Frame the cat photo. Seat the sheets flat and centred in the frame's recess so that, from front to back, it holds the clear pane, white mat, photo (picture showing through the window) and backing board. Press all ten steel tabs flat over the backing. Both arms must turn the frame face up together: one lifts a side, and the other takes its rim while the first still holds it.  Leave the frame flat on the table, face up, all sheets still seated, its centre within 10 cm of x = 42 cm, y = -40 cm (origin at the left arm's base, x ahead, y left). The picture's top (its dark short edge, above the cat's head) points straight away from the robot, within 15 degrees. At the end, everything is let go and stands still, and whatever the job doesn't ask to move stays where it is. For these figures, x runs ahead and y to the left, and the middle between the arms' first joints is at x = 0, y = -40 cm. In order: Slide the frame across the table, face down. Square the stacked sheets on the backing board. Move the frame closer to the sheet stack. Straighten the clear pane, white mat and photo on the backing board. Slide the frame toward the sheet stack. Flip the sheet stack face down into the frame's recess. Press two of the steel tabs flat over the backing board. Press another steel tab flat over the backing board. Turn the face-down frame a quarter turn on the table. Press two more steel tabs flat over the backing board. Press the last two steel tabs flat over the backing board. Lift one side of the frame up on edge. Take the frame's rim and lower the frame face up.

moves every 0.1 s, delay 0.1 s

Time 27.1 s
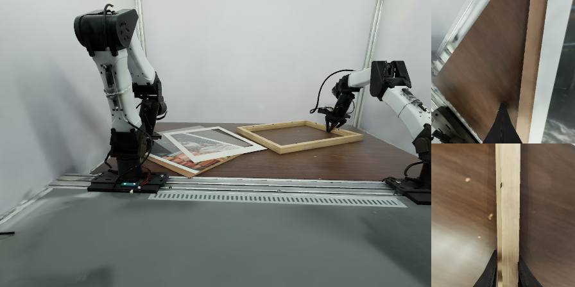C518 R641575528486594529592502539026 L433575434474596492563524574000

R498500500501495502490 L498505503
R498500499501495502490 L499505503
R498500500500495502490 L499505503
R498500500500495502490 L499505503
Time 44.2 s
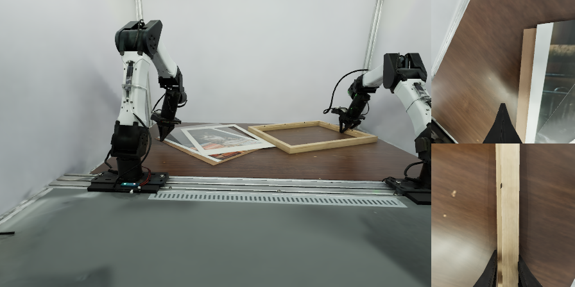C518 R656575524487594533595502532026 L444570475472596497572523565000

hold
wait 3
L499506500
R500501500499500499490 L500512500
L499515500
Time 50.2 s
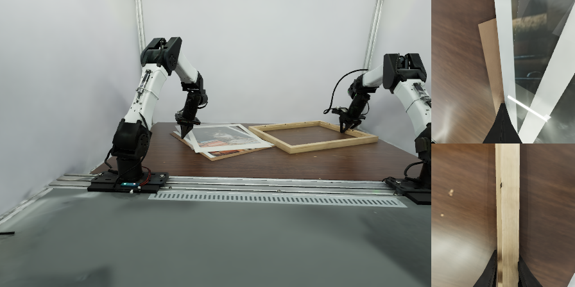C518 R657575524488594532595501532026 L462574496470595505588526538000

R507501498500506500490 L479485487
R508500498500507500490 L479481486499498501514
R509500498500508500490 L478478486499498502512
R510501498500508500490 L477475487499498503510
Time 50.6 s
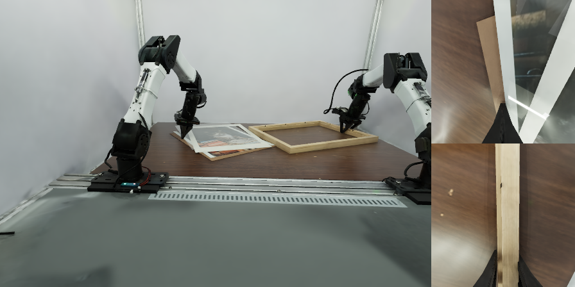C518 R657575524489594533595500531026 L461573495472596505590524538012

R510501498500509500490 L478474487499498503500
R510501498500508500490 L478474489500498503500
R511500498499508500490 L477473489500497504518
R511501498499508500490 L476472488499497504518
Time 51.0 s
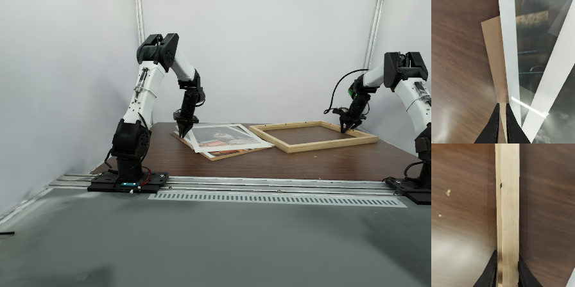C518 R657575523490594533596500529026 L461572495474596506590522537018

R512501498499509500490 L477473487499497504512
R512501498499508500490 L478474488499497504500
R511501498499507501490 L479475489499497504500
R510501498499506501490 L479477490500497504500
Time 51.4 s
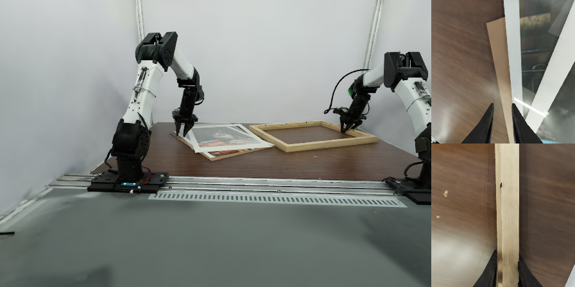C518 R658575524491594533596500527026 L460570494474596505590523537029

R510501498499506501490 L480478491500497504500
R510501498499506501490 L480478492500497504500
R509501498500505501490 L480478492500497504500
R507500498500504501490 L482479493501497504500
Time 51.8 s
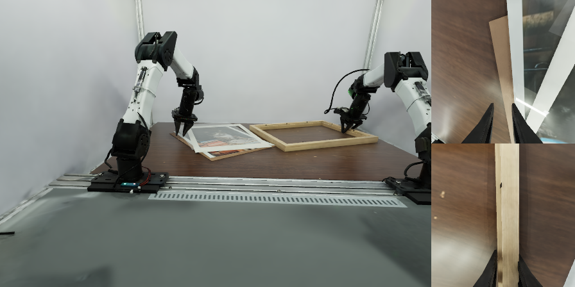C518 R659575524492594533597500524026 L459569493474596504590523538029

R504501498 L486484494501498504500
R503501498 L492493495500500504500
R502501498 L496502496499500503500
R502501498 L498507497498500502500
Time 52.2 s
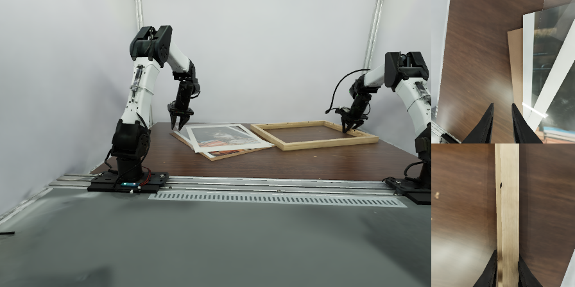C518 R659575523493594534598500522026 L455563492471596505588524540029

R502501498 L500506499
R502501499 L501505501
R501501499 L501505501
L501505501
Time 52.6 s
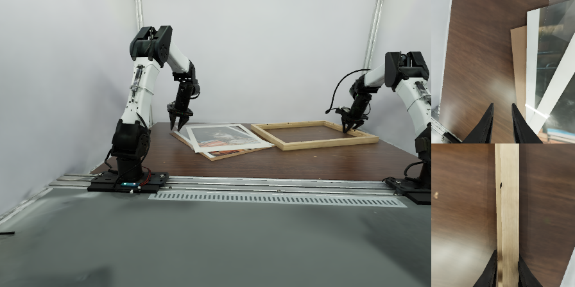C518 R660575523493594534598500522026 L455563492470595505588525539029

L501505501
L501504501
L501504501
L501503501
L501501501
hold
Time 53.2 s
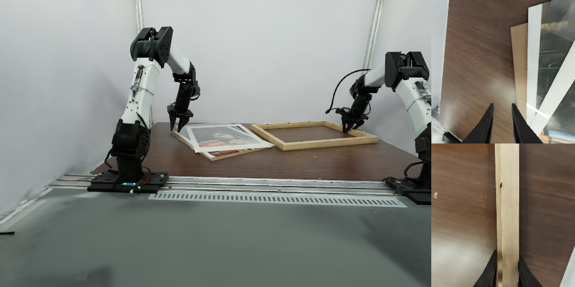C518 R660575523493594534598500521026 L455565491470595504588526539029

hold
hold
L505500503504503494511
L508501505507506488511
L512500506510509482517
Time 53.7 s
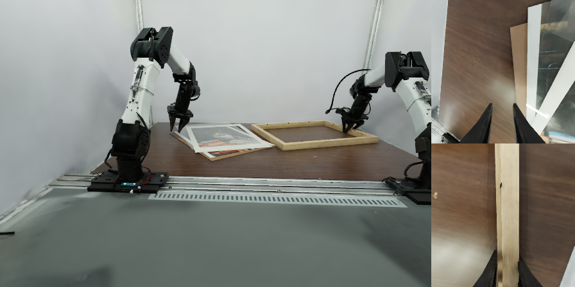C518 R660575523493594534598500521026 L455567491471596504589525538039

L514492511513510477510
L517484518517510474517
L520483521518511473511
L521488519518512474517
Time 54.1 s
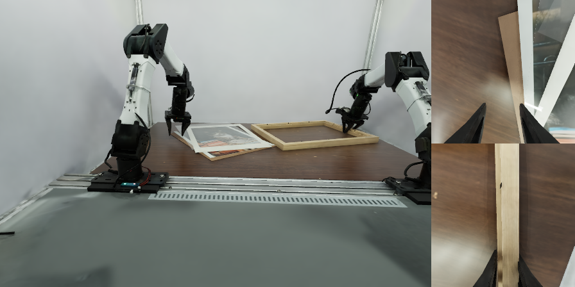C518 R660575523493594534598500521026 L457568491490599513594505533059

L522490517517513475510
L518489515514510481506
L515488516512508486500
L513488515510505490500
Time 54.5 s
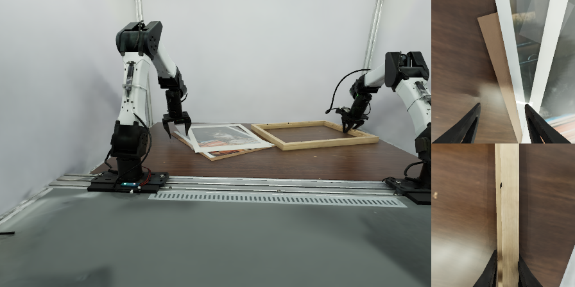C518 R660575523493594534598500521026 L460570493507598521596488526069

L510492511508504493500
L507495508506503494500
L506495507506503495500
L505494507505502496500
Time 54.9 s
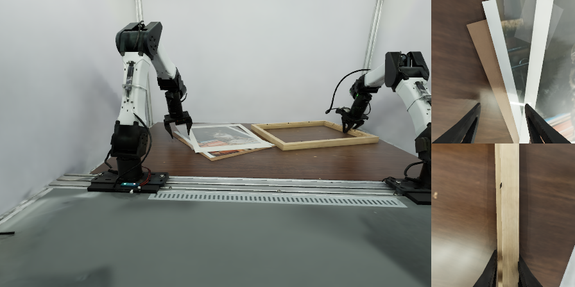C518 R660575523493594534598500521026 L461571494510597524596484524069

L505493506505502496500
L505492506504502496500
L504492505504502496500
L504493504503502496500
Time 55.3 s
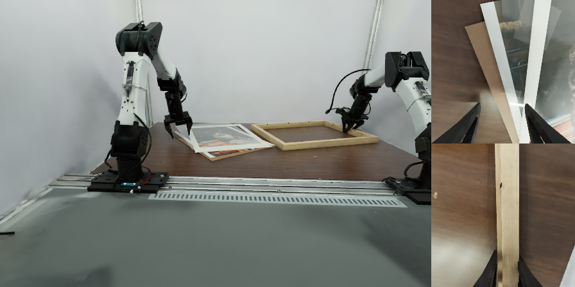C518 R660575523493594534598500521026 L461571495510596525596484524069

L504493504503502497500
L502493503503501497500
L501493502502500498500
L501494501
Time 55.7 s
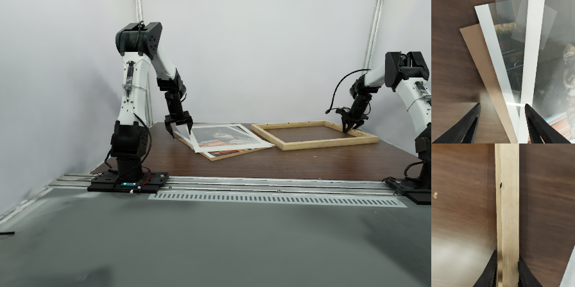C518 R660575523493594534598500521026 L462571495513596526596481522069

L500496501
L500498501
hold
hold
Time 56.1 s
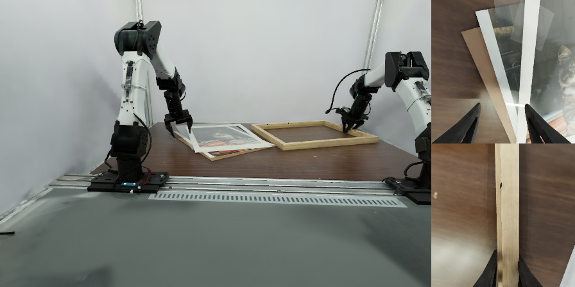C518 R660575523493594534598500521026 L462569496514595527595480522069

L500505500
R500501500 L500510500
L500514499
L500518496498500501500
L499517496
L500515497
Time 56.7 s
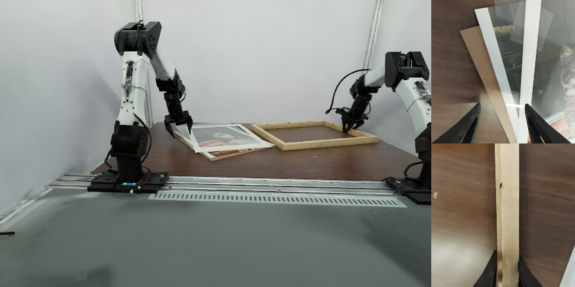C518 R660575523493594534598500521026 L462571496514595528595479522069

R498501499 L500514497497500501500
R496501498 L499515496497500501500
R492501495 L499514495496500501500
R487501494 L499514495496500501500
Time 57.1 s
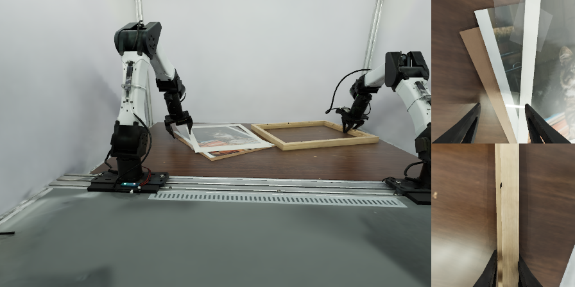C518 R660575523493594534598499521026 L462571496514595529595479521069

R481501491 L499514495496500501500
R475501490 L499514495496500501500
R468501488 L499513496496500501500
R463501487498497501490 L500511496497500501500
